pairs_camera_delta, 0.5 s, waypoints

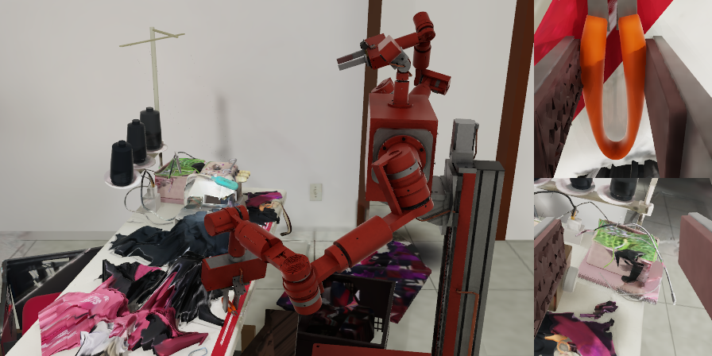R 259 -397 2161, -94 29 20, 0 -58 82, 43. L -98 340 1661, -11 83 55, -90 15 -41, 22. Camera 904, 0 -94 -34

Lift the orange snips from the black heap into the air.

R: position x=+0 y=+0 z=+0 rotation rx=+0.0 ry=+0.0 rz=+0.0 grip=-1 | L: position x=+13 y=-179 z=+52 rotation rx=+0.1 ry=+10.8 rz=+4.2 grip=-6
